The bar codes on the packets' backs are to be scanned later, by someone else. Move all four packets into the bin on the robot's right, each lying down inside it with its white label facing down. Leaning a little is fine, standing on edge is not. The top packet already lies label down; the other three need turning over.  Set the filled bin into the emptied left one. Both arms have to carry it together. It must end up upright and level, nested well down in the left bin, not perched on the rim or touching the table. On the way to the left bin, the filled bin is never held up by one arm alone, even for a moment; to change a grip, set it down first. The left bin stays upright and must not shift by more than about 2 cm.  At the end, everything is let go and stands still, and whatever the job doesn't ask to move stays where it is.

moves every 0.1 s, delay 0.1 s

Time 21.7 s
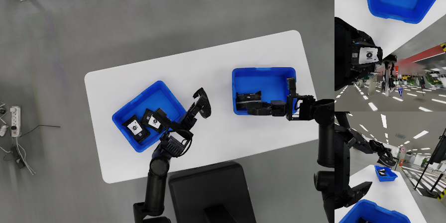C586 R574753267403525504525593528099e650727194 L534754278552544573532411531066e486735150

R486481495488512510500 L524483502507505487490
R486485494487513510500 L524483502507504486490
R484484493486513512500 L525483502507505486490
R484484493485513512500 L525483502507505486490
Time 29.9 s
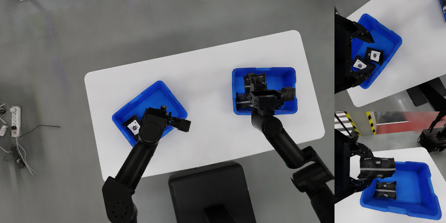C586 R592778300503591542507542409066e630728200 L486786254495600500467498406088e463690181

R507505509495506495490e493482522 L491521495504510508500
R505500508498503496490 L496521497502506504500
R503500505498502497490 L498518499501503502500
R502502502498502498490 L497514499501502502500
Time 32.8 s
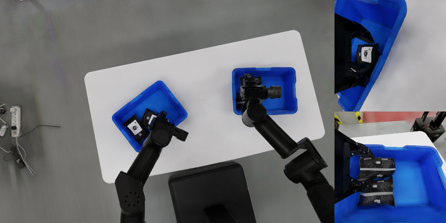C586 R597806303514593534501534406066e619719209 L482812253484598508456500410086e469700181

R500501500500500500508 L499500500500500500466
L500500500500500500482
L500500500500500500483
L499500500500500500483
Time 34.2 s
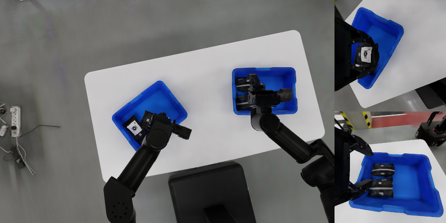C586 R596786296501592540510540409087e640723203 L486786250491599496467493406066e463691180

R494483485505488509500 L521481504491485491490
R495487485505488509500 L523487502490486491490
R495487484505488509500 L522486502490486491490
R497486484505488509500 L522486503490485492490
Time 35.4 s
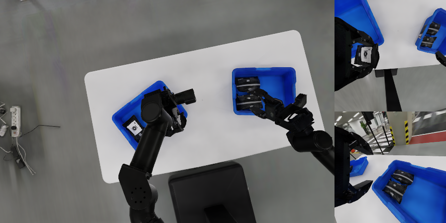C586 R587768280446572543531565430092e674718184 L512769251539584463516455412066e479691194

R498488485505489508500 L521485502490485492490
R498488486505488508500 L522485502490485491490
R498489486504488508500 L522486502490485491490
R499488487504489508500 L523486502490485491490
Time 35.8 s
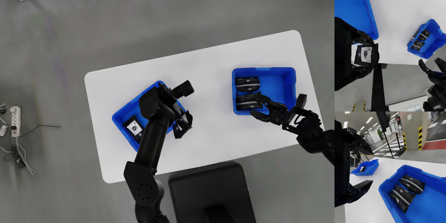C586 R584762273430561537534574442092e679714181 L521763251556574462528440425066e484690197

R498489487504489508500 L523486501490486491490
R498489487505489507505 L523486501489486490490e506496504
R498488487505489508505 L523486501489485490490e504496503
R497486487505489508505e496504503 L518487502490485493490
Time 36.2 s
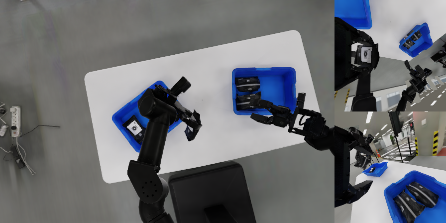C586 R582756266416547526532583454095e681712181 L531757251575557466533424444066e487691198

R497487488504489508500e493506505 L520485502490486492490
R495486489505489508500 L522485501490486491490
R496487489505489508500 L523486502490486491490
R495488487505488508500 L523485501490486491490
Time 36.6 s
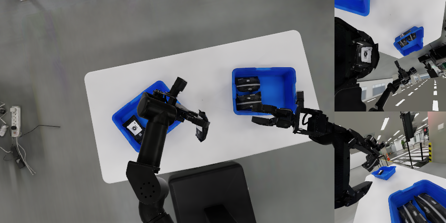C586 R580750261408537516529589464097e679713183 L539752252585546475534414461066e486692197

R495488488505488508500 L523485501490486490490
R495487488505489509500 L522483501490486490490
R494487488505489509500 L522484501489485490490
R494487487505489508500 L522483501490485489490
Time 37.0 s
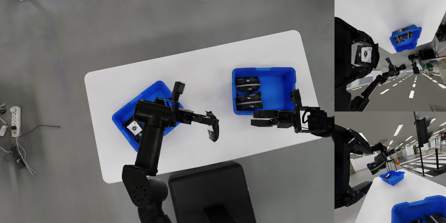C586 R578744255403524501522594475097e673715189 L548747253594532488530406481066e484696194

R494486488505488508500 L521483501490485489490e492523483
R495486488505488508505 L521483502490485489490e494527480
R494485490505489509505 L519486502488485490490
R494484490505489509506e491486523 L520485501487484489490
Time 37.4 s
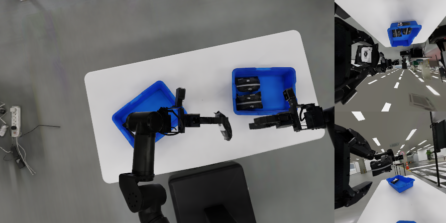C586 R575739248402512485515598485099e666716196 L556741254598520503520402498066e481706187

R494483490505489509500e502475524 L522484501487483488490e493544454
R498491492504492504500e505480516 L514489499491488492490e491530464
R499496494502495501500e502491507 L506500493494495497490e494515479
R500501498 L503502494
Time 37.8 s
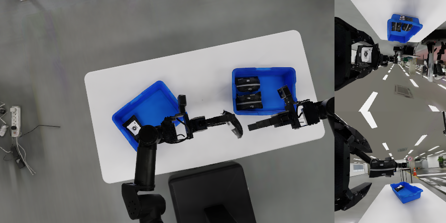C586 R573734245403503475505599491103e664711203 L562736255598511518508401513066e480717177

R501502499
R501502500
R500502499
hold
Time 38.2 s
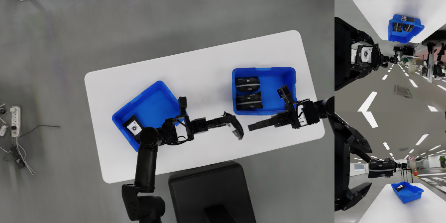C586 R574734245404504474506599491103e664711204 L563737254598511518508401514066e480718175

hold
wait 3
R486501496
R471502493500501499500
R477503491
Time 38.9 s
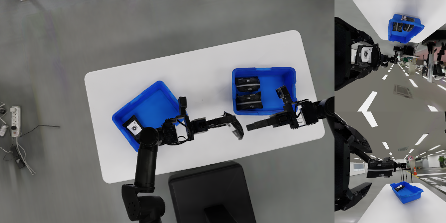C586 R568734244403504475507599492103e664711203 L563737254598511518508401514065e480718175

R480503490e503496501
R476502493e502495503
R483502492500498499460 Le495495501
R494501496500499500460 Le495495501
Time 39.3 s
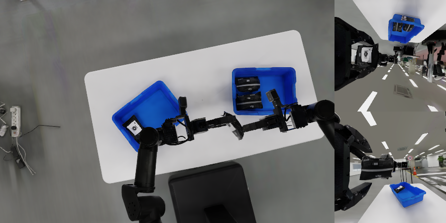C586 R560735241403505474507599491099e665711203 L563737254598510519507401514065e480718175

R499498500500500500460
R500499501500500500465
R499499500500500500480
R499499500500500501482
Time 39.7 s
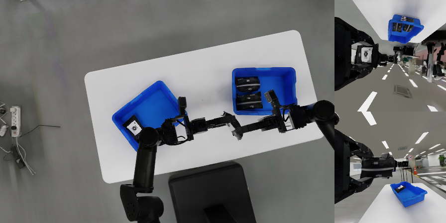C586 R560735241403505475508599491067e664711203 L562737254598511518508401514065e479717175

R499499500500500501482
R499499500500500500482
R499498500 L500500499500500499524
L500500499500500499524
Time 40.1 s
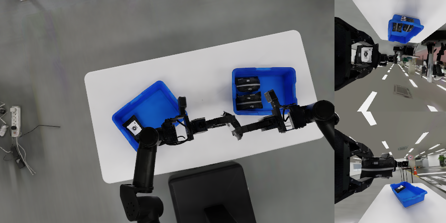C586 R560735241403505475508599491067e664711203 L563737254598510518508401513068e478717175

L500500499500500500520
L499501500499500500508
hold
L499502501
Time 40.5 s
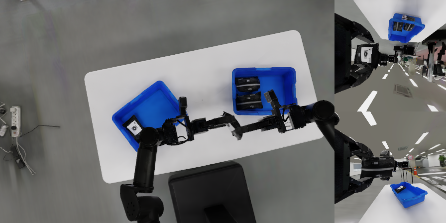C586 R560735241403505474507599491067e664711203 L563737254598510518507401514088e479717175

hold
hold
R508500502 L489498499
R516500504 L479497497
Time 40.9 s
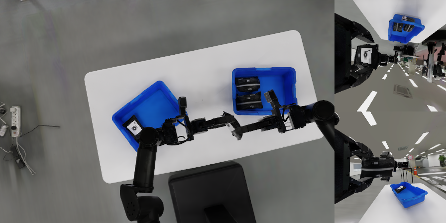C586 R560735241403505474507599491067e665711203 L562737254598510518507401514088e478717175

R520503510499503497490 L471500498500499503500
R520505514498506496490 L470503498499498505500
R520511517497510492490 L469509497498497509500e475486489
R519516518495513489490e529482486 L469514497497497513500e473484486
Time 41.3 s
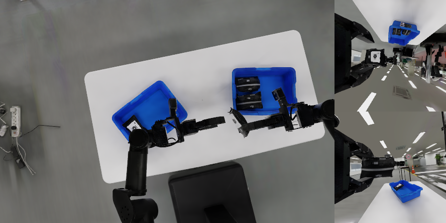C586 R567736245402508480511599489067e669708202 L552737253597515520512402515088e473714173

R519518516494514488490e530481484 L468518496497497516500
R519520513494514488490 L468518497497496516500
R511512506496508493490 L480511497498497510500
R511512506496507493490 L481510498498498510500
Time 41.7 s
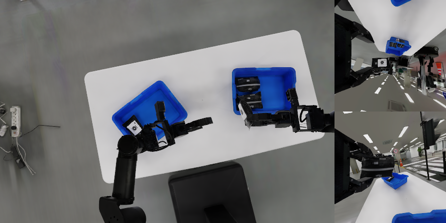C586 R575741253403522498522595478067e679701196 L539744252591535524530407521088e463708168

R514514514495512491490 L475515497497497513500
R513511509496508493490 L480510499498497509500
R511511506496507493490 L480510498498497509500
R514514514495512490490 L474515497496497513500
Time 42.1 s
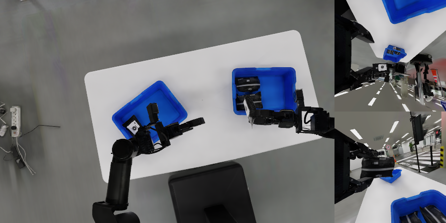C586 R579746258406532509528591470067e684697192 L531748252584548526542413525088e459705164

R512510508497508493490 L479510498498498510500
R510510506496507494490 L481509499498498510500
R515514514495512491490 L474515498497496513500
R511509509497508493490 L480509499498497509500
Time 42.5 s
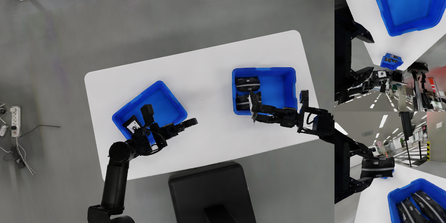C586 R586751265414546523534584458067e688693190 L519755251571564527556424532088e456702162

R510509507496508493490 L481510498498498509500
R515513514495512491490 L474515498497497513500
R510509509497508494490 L480510498498497510500
R509509508497508493490e501503496 L481509498498497510500
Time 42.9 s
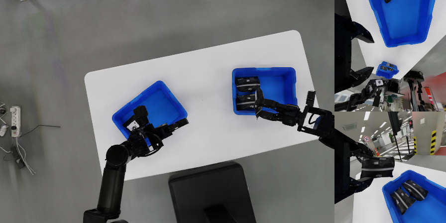C586 R590755269422555530536579450067e690690188 L512759251562574528564432536088e454700160

R515513514495512490490e500505496 L474515497497497514500
R508506509497508495490 L480511498498498509500
R508506510497508495490 L481510499498498509500
R515512516495512491490 L472515498496496513500
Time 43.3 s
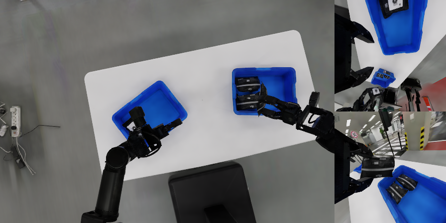C586 R595759274433564536537572441067e690691187 L503763250549583527572444541088e452698158

R508506511497508494490 L480509498498497509500
R507505511497508494490 L481509498498498510500
R514511516495512490490e490520503 L473515498497497514500
R507506511498508494490e491519500 L482510499498498509500
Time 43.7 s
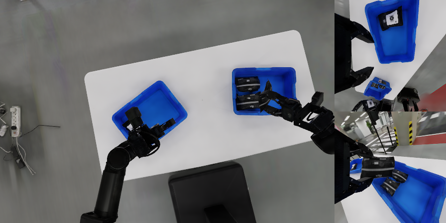C586 R601764279447575541536563431067e688694188 L493768249533591526578458546088e452697158

R506505511498508495490 L482510498498497509495
R517512516495512491490 L472514498497496514495
R508506513497508495490 L481510498497498509500
R509507513498508494490e485516507 L482510498497498509500
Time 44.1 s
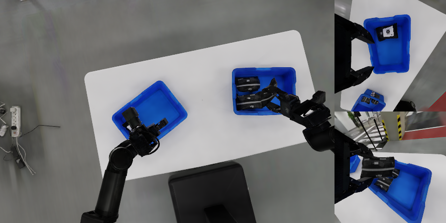C586 R606768284461582543531555423067e683702191 L483773249517596523582473551084e452697158

R517512517496512490490e479520512 L472514498497496513500
R508507512497509495490 L481511498498497509500
R509506514497509494490 L482511498498498509500e504507502
R517512517495513490490 L473515498497496514500
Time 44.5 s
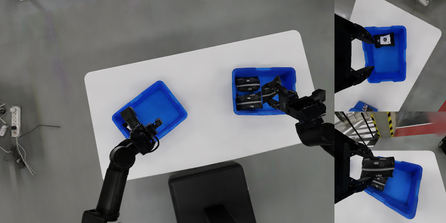C586 R611771289475587543527548417067e677706194 L475777248503598521582486555084e452698159

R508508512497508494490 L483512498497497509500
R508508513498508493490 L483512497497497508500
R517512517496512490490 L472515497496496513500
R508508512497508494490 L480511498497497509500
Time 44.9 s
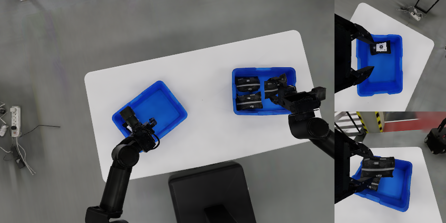C586 R617777295495592539518539410067e668709201 L463783248483597516580504560084e455700161

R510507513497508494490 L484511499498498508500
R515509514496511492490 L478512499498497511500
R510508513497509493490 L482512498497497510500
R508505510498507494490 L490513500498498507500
